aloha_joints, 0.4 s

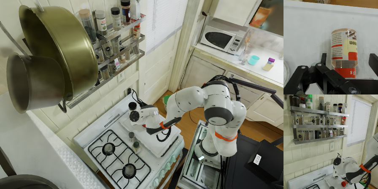R joints 29 10 -15 -133 -33 127 -46, 476 14 96, -6 -50 -86, -99 14 -1, 74. Camera 228 571 1165, 31 -55 -77, -87 -49 0
[0.500, 0.182, -0.265, -2.321, -0.569, 2.215, -0.798, 0.85]

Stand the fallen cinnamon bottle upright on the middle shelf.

[0.465, 0.259, -0.201, -2.240, -0.600, 2.124, -0.754, 0.84]
